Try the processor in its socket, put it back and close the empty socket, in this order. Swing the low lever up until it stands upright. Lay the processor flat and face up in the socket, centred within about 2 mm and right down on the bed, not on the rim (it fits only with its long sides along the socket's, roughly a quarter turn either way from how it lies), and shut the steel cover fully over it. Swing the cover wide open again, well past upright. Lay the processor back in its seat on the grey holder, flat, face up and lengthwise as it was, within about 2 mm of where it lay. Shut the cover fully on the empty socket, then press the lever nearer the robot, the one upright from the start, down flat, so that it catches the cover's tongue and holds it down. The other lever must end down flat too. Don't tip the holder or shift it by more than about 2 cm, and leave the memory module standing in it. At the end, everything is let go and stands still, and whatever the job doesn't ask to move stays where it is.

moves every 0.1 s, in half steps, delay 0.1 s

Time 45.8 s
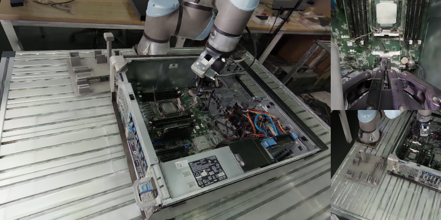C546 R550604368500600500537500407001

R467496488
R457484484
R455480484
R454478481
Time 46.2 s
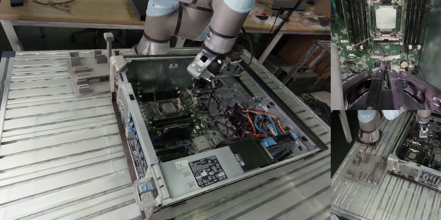C546 R547604367500600500537500407001

R459482482
R459486482
R459490482
R460494484
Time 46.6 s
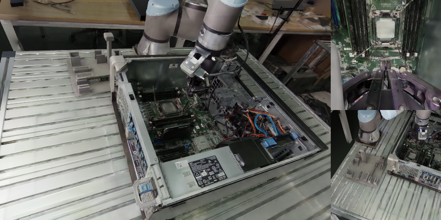C546 R541601364500600500537500407001

R459498482
R459502482
R460506484
R460510484
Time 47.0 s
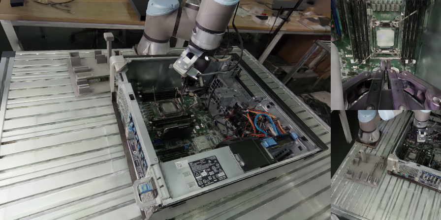C546 R536601363500600500537500407001

R460516484
R464518485
R466524486
R469526486
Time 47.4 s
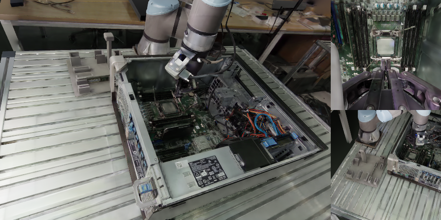C546 R532603361500600500537500407001

R472528489
R477522492
R482522493
R484522493
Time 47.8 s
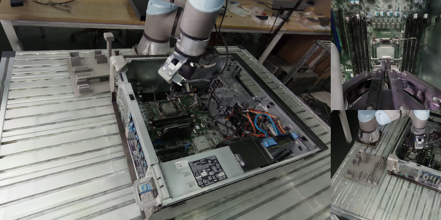C546 R528606360500600500537500407001

R486522495
R486524495
R490518496
R490516496
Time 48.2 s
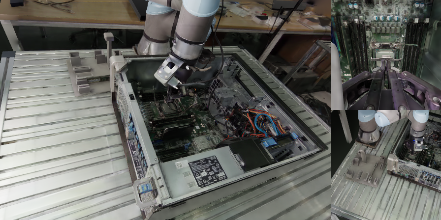C546 R526608359500600500537500407001

R490514496
R489514494
R489512494
R489512494
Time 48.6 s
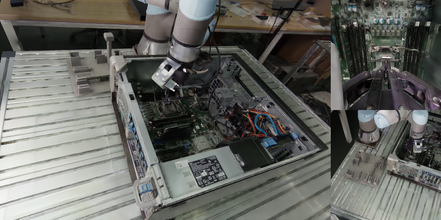C546 R525610358500600500537500407001

R490510496
R491510494
R493508496
R494508497
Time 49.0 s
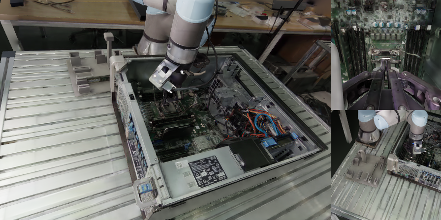C546 R523611358500600500537500407001

R496508499
R497508497
R499508499
R499508499
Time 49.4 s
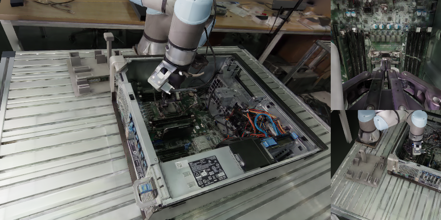C546 R523612358500600500537500407001

R499510499
R499510499
R499510499
R499508499
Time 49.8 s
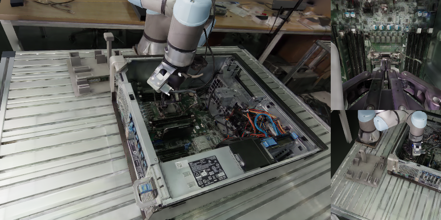C546 R522613358500600500537500407001

R499508499
R499508499
R499508499
R499506499
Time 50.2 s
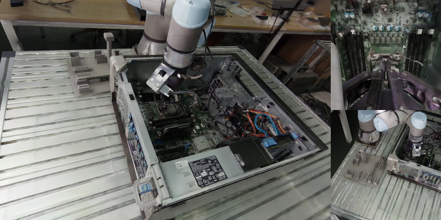C546 R522614357500600500537500407001

hold
hold
hold
hold
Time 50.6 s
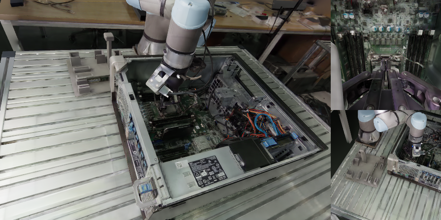C546 R522615357500600500537500407001

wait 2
R500502500
hold
R500504500
R500504500
R500504500
R500504500
R500504500
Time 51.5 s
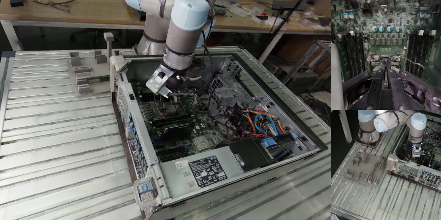C546 R522615357500600500537500407001

R500504500
R500504500
R500504500
R500500500
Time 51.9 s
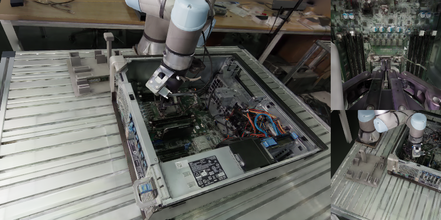C546 R522616357500600500537500407001

hold
R501498501
R501496501
hold
hold
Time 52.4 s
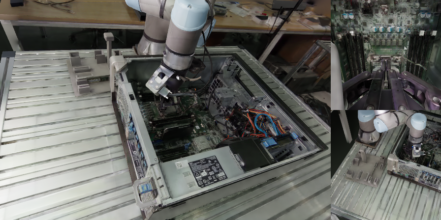C546 R522616357500600500537500407001

hold
hold
hold
hold
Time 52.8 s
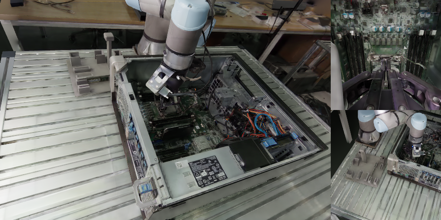C546 R522615357500600500537500407001

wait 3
R499494501500500500540
R499488501500500500540
R499488501500500500540
R499490499500500500540
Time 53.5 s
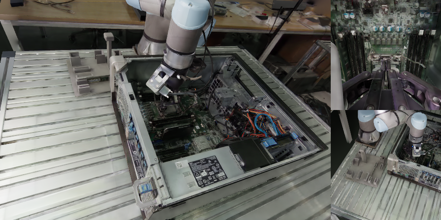C546 R522614357500600500537500407010

R499494499500500500540
R499496499500500500540
R499498499500500500532
R499500501500500500529
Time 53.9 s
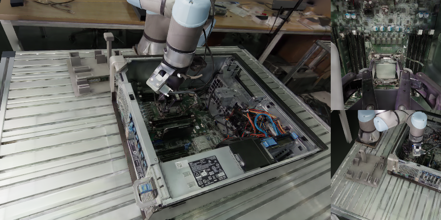C546 R522614357500600500537500407044

R499500501500500500523
R499500501500500500511
hold
hold
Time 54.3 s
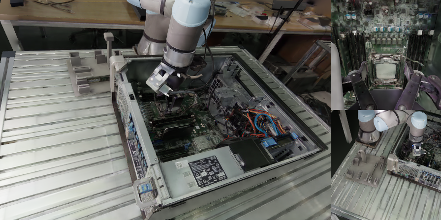C546 R522613357500600500537500407070

hold
R504512501
R509528503
R510536504
R509532503
R507524501
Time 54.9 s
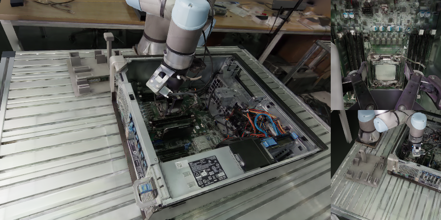C546 R522616357500600500537500407070

R504514501
R503508500
R503504500
hold
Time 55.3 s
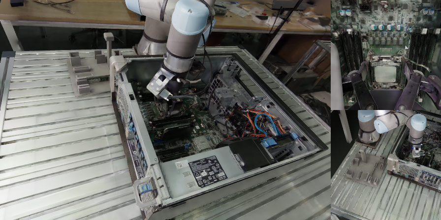C546 R523618358500600500537500407070

hold
hold
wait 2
R500500500500500500483
R499500499500500500483
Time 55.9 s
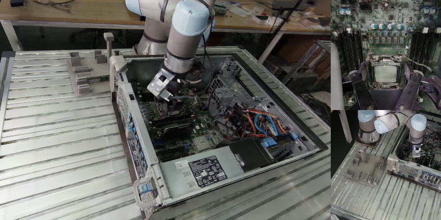C546 R523618358500600500537500407070

R499500499500500500483
R499500499
R499498499500500500492
R499498499500500500493
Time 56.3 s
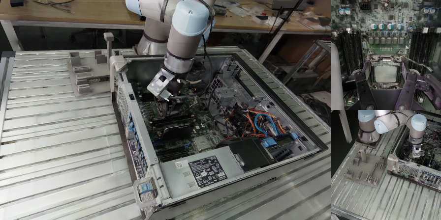C546 R523618358500600500537500407060

R499498499500500500493
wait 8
R500492500
R500484500
R501476501
R504472501
R506468503
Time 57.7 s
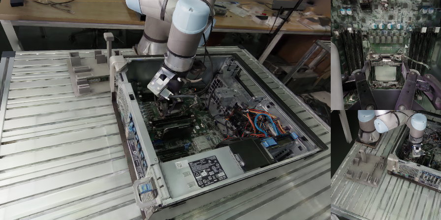C546 R523616358500600500537500407060

R510464504
R513462504
R517462505
R518464507
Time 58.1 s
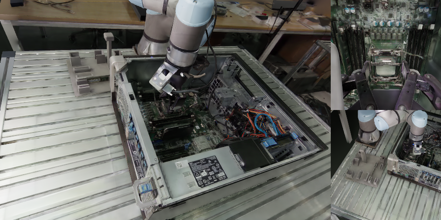C546 R524612358500600500537500407060

R521466507
R523470508
R526472508
R527476510
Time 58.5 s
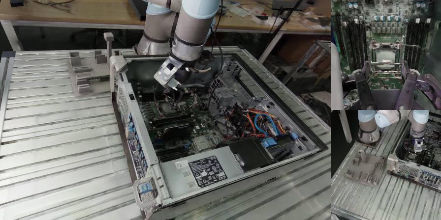C546 R527608359500600500537500407060

R527478510
R521484507
R514490505
R510494504
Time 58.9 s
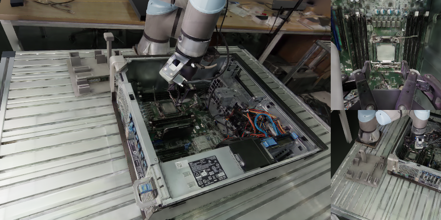C546 R529606360500600500537500407060

R506498503
R504498501
hold
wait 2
R500500500500500500514
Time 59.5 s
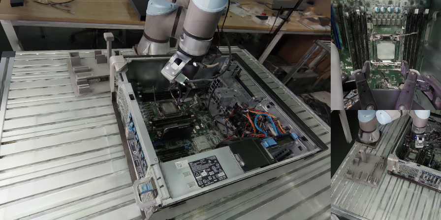C546 R530605360500600500537500407060

R500500500500500500509
R494500497500500500509
R490500496500500500509
R486500495500500500505
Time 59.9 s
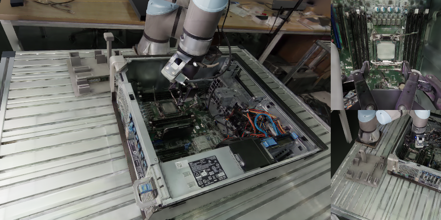C546 R530605360500600500537500407071

R482500493
R482500493
R483500495
R484500496
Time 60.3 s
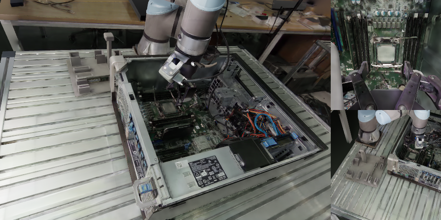C546 R528605359500600500537500407068

R486500495
R487502496
R487502496
R489502497
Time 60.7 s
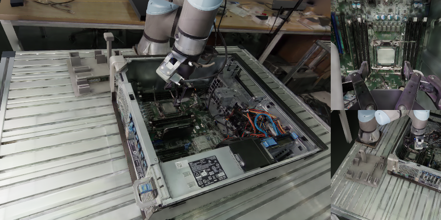C546 R527605359500600500537500407068

R490500496
R490500496
R491500497
R491500497
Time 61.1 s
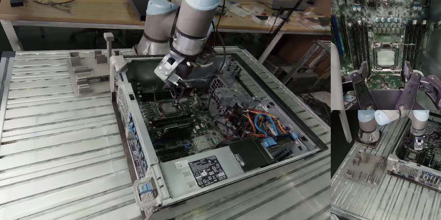C546 R526605358500600500537500407068

R491502497
R491502497
R491502497
R491502497
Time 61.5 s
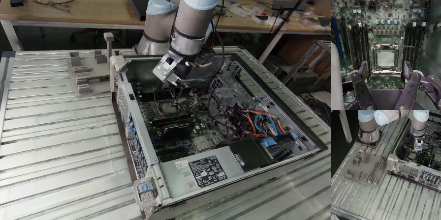C546 R525605358500600500537500407068

R491500497
R491500497
R494500497
R496502499
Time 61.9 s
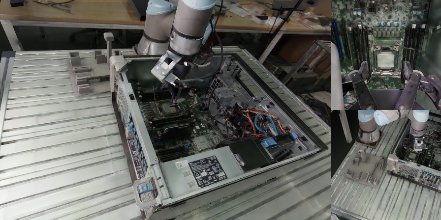C546 R524605358500600500537500407068

hold
hold
hold
R500504500500500500462
R504506501500500500462
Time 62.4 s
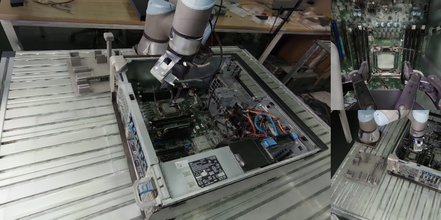C546 R523605357500600500537500407068

R513504504500500500462
R521500510
R530494512500500500472
R536488515500500500485
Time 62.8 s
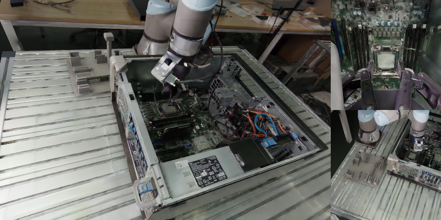C546 R524605358500600500537500407039

R536486515
R540486516
R540488516
R538490515
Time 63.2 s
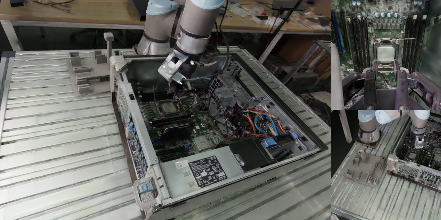C546 R529604359500600500537500407031

R531492511
R528494511
R528496511
R528498511
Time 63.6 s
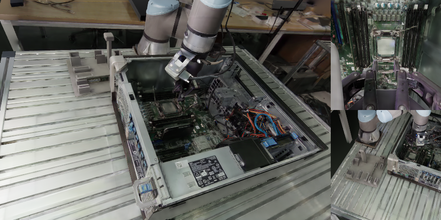C546 R533603361500600500537500407031

R527500510
R524500510
R521502510
R520504508
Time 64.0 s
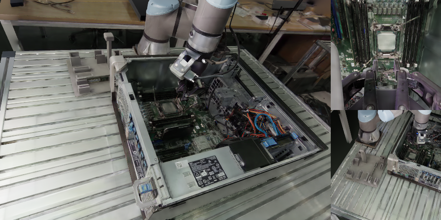C546 R536603362500600500537500407031

R519506510
R517506508
R516506507
R514506508
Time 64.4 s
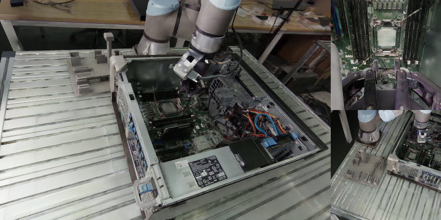C546 R538603363500600500537500407031

R513504507
R511504506
R509504506
R509504506
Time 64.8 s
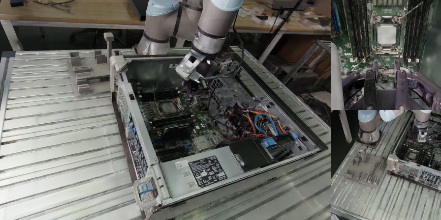C546 R539604363500600500537500407031

R507504504
R507504504
R507504504
R507504504
